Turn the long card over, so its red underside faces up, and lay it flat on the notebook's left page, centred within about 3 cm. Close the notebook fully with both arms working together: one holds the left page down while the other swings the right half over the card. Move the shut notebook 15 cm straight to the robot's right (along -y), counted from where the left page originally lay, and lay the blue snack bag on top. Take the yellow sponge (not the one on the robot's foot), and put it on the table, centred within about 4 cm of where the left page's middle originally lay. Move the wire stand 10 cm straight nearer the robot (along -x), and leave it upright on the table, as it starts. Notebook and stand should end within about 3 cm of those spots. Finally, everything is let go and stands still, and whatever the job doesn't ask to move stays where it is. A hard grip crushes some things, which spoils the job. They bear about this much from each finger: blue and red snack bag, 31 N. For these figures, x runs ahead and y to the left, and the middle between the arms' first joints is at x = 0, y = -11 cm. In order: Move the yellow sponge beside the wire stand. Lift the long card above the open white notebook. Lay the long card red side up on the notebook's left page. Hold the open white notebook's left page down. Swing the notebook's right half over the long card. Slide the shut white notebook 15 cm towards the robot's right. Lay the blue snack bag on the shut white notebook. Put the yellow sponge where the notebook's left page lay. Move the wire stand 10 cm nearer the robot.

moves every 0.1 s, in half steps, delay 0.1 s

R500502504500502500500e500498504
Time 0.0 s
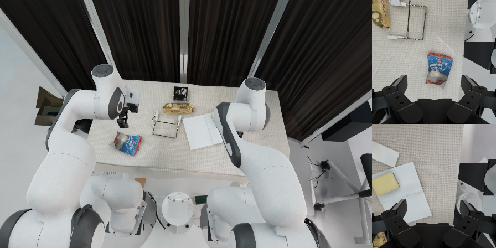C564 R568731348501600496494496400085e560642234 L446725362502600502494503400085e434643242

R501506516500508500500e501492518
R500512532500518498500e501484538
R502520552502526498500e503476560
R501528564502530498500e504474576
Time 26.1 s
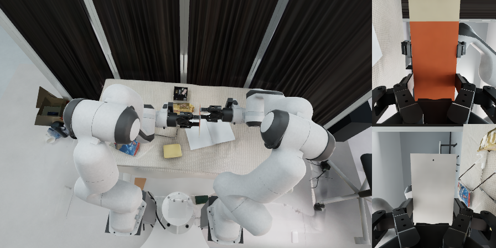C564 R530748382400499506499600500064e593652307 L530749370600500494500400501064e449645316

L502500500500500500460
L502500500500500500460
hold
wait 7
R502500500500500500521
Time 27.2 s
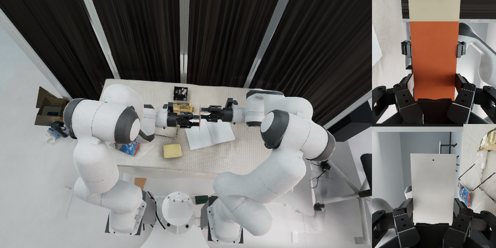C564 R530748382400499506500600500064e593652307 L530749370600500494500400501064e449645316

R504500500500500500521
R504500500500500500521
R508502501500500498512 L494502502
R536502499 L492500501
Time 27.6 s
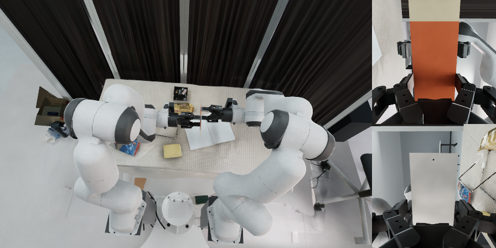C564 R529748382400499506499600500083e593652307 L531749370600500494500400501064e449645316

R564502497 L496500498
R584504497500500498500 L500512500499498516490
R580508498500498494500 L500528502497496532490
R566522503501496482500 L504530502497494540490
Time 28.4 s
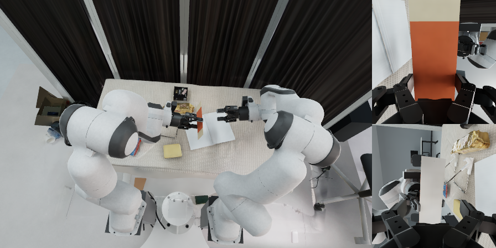C564 R553755382403522502522597503085e595651304 L531759371594535498535406505064e450641306

R543540509503494462500 L504532504495494539490
R545540507503494462500 L504532504497496538490
R545542509503494462500 L504530504497494538490
R545540509503494462500 L502532504497494538490
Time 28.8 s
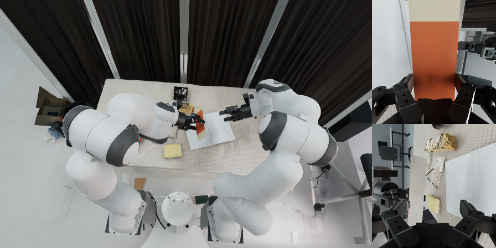C564 R560763384413548498548587508085e590648303 L531766371581559500559419509064e452640302

R545538507501494462500 L504534506497494538490
R547540506501494462500 L504534506495494539490
R545542509503494462500 L502534506497494538490
R545542507503494462500 L502532506497494538490
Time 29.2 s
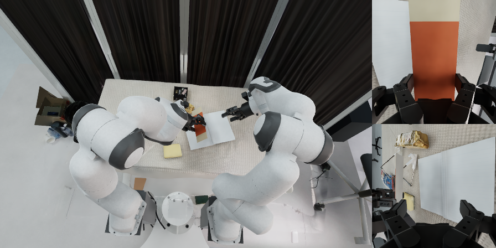C564 R568771386429571495570571512085e586647303 L532773372562579502578439514064e457641303

R545540507503494460500 L502532504497494538490
R547538506503494460500 L500534506495494539490
R547538508503494460500 L501532508497494538490
R547540506503496462500 L501532508497494538490
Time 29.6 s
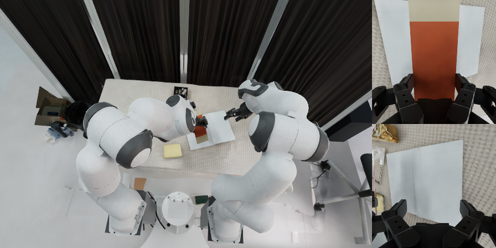C564 R576779388452588494586548518085e582646304 L532779372538592501591462518064e462644305

R549540506503496462500 L503532508497494540490
R547540506503494462500 L500536506497494540490
R547540508503494462500 L501538510499494538490
R531526508502498476500 L502526506500496522490
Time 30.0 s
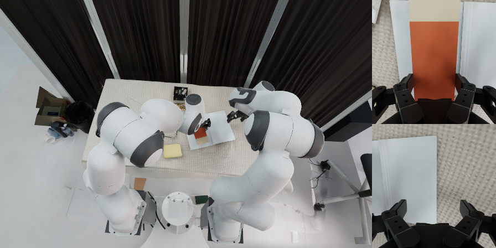C564 R585787389478597495594523523085e580647306 L532787373511599500597489522064e470648307

R516510503501500490500 L502524506499498512490
R510498501 L498522504499498508490
R510498501 L500528504501498510490
R508502499 L508518503
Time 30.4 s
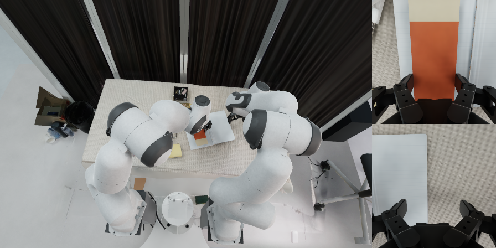C564 R587789390485599496596516524085e579647308 L532793374500600499597500524064e476652308

R508502499 L502512502
R506502500 L498510504
L500516502
L504516500
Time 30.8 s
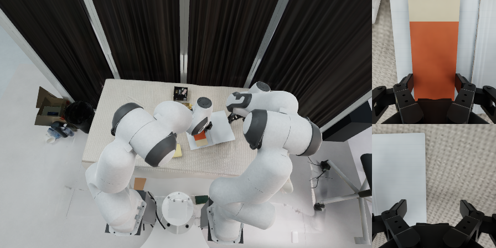C564 R588789390485599496596515524085e579647308 L532796374499600499597501524064e479653309

L504514500
L504514502
L504510502
L504504502
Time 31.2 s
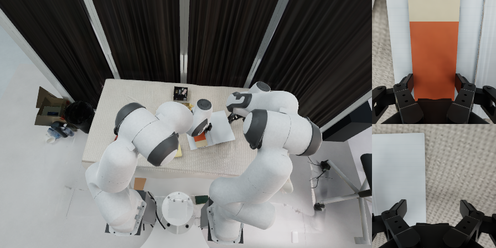C564 R588789390485599496596515524085e579647308 L532799374499600500597501524064e480655310

L504498502
L502498502
hold
hold
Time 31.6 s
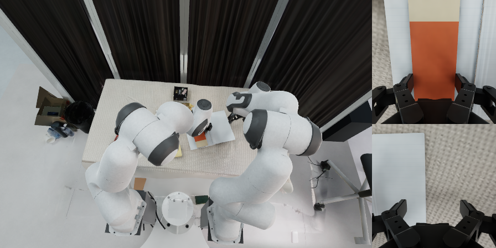C564 R588789390485599496596515524085e579647308 L532799374499600500597501524064e480655310

hold
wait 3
L500496500500500500521
L500494500500500500521
L500494500498500500521
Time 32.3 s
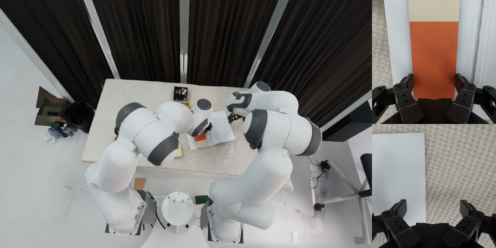C564 R588789390485599496596515524085e579647308 L533798374500600500597500524067e480655310

L498498498498500500515
L496486498502510500507
L496472496506520498500
R492504495 L491478493510528495500
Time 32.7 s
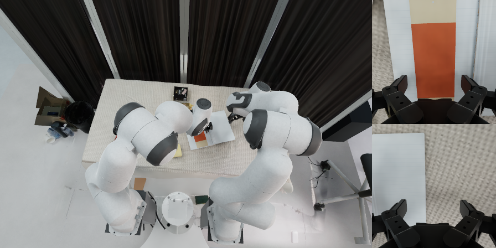C564 R588789390485599496596515524085e579647308 L532796374500600500598500519085e479654310

R481510491 L487494491510534493500
R475512488 L485510491510536493500
R475512488502500498500 L487504493510534495500
R479510490 L489498493512534495500
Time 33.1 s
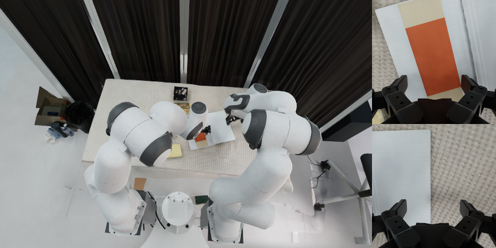C564 R584791388485599496596515524085e579647308 L530795372506600506600495494085e475651309

R477510488 L491500491511534493500
R477508488500500498500 L487504491510536493500
R479508488 L485504493510536493500
R479510486502500496500 L489502493510534493500
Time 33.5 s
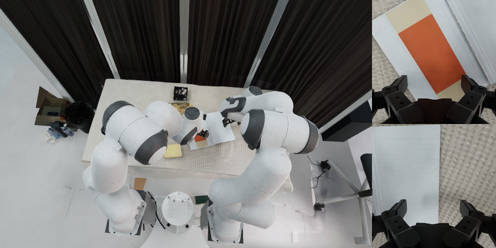C564 R579794386486599496596514525085e577647308 L528795371513598512593492464085e471649310

R479510486 L491502491510534493500
R479510486 L491504491510534493500
R481508489500502498500 L489502493510534493500
R485510493 L487504491510534493500
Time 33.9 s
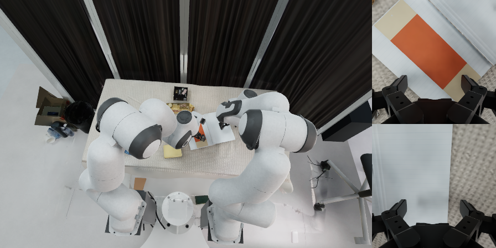C564 R576796384488599496596513524085e576647309 L526795369520597515582491444085e466649313

R487512493 L489504491510534493500
R496514496 L493504490510536493500
R500512498 L493504490510536493500
R500510500 L491504493508534493500
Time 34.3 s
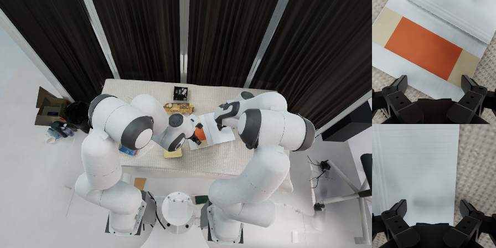C564 R574798383488599496596512524085e576648310 L524796367528595516564493424085e459650319

R500510500 L491506491508534493500
R500510500 L491504491510536493500
R500510500 L493504490510536493500
R500508500 L491504491510534493500
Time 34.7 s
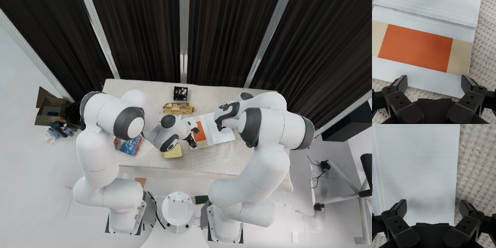C564 R574800383488599497596512524085e576649312 L522796365537592513539498408085e451652326

R500508500 L491504493508534493500
R502506500 L496504494504520496500
hold
L504500500
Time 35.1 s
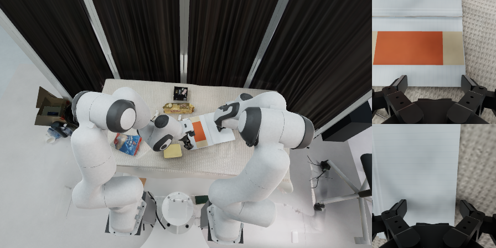C564 R574801383488599497596512524085e577650312 L520797364542590511525500403085e445654330

L506500498
hold
hold
hold
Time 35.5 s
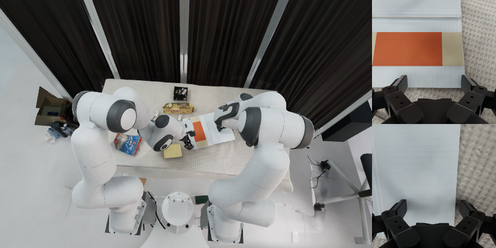C564 R574801383488599497596512524085e577650312 L520797364542590511525500403085e445654330

hold
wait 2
R498500500 L500502500500500500460
R498502500 L500504500500500500460
R496502500 L500506500500500500460
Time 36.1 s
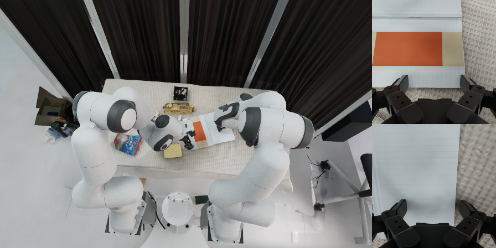C564 R574802383489599497596512524085e577650313 L520797364541590511525500403073e445654330

R494504498 L500508500500500498467
R494502498 L502510500500500498476
R492502499 L500514502500500498484
R492502497 L502514502500500500493
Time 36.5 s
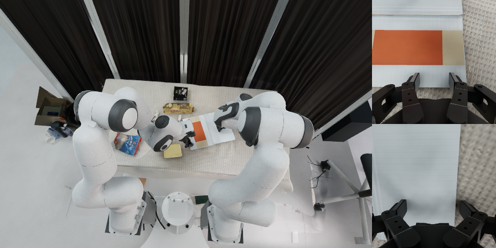C564 R574802383489599497596512524085e576650313 L520798364542590511525500403044e446655331

R488500497 L500520500
R486500495 L500518500
R484500495 L500516500
R488498495 L500516500
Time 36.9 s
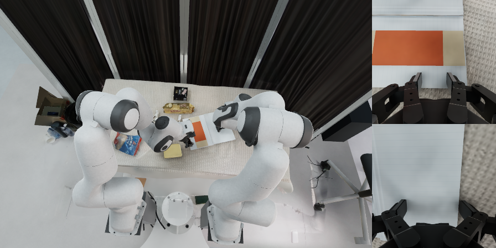C564 R572802383489599497596512524085e576650313 L520798364542590512525501403040e447655331

R490496495 L500516500
R487482493498500504500 L500516500
R485470493497500508500 L500516500
R485454493495500516500 L500516500
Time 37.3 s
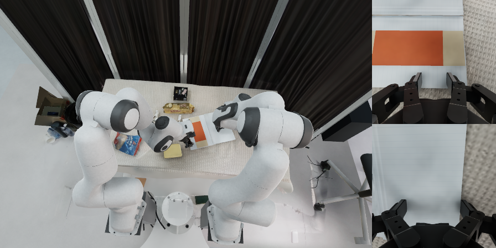C564 R572800383488599497596513524085e576649312 L520798364542590512525501403040e447655331

R481448491494500521500 L500516500
R475440490494498525500 L500516500
R469438488494498525500 L500516500
R461436487492500525500 L500516500
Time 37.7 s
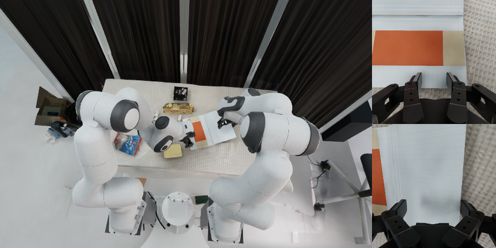C564 R571790382475597494594525523085e576645305 L520798364542590512525501403040e447655331

R455438485492500523500 L500516500
R451448484493498519500 L500516500
R455460485497498512500 L500516500
R477466490 L500516500
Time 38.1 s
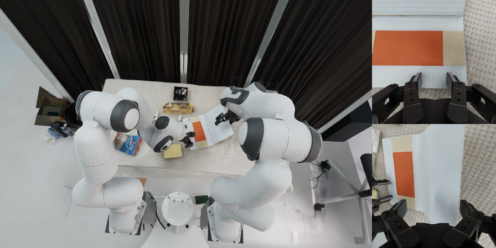C564 R563779381463592490589539523085e573642299 L520798364542590512525501403040e447655331

R489478491500500504500 L500516500
R487484491 L500516500
R485488493 L500516500
R483484493 L498516500
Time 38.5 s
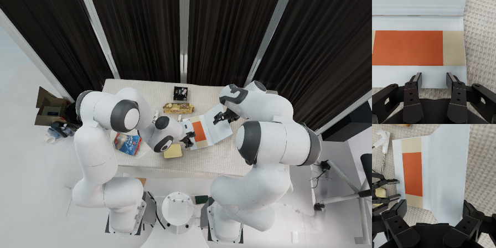C564 R560775380461591490589540523085e571640296 L520798364542590512525501403040e447655331

R483482491 L498516500
R487486491 L498516500
R487488493 L498516500
R487488493 L498516500
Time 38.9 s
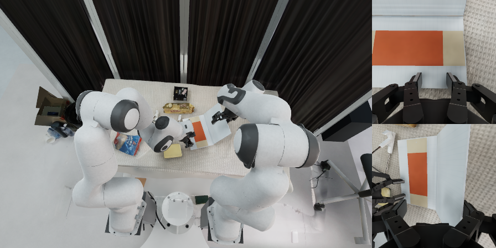C564 R557773379461592490589540523085e569640294 L521798364542590512525501403040e447655331

R487488493 L498516500
R493492492 L498516500
R498496494 L498516500
R500498496 L498516500
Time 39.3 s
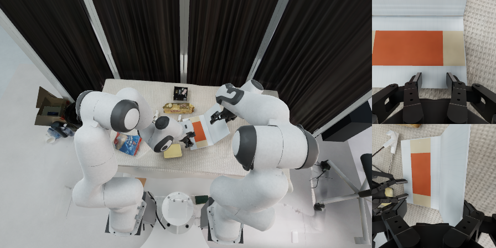C564 R556772379461592490589540523085e568639293 L521798364542590512525501403040e447655331

R500496498 L498516500
R500496498 L498516500
L498516498
L498516498
L498516498
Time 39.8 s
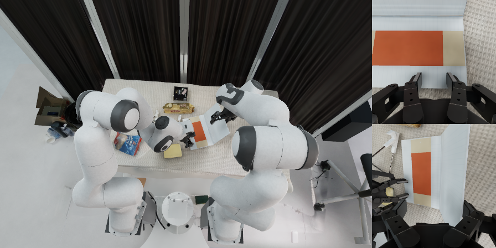C564 R556771378461591490589541523085e567639292 L521798364542590512525501403040e447655331

L498516498
L498516498
L498516498
L498516498
L498516498
R484500497500500498460 L498514498
R467502493500500494460 L498512498
R455504489501500490464 L498512498
R457504489503500490473 L498510498
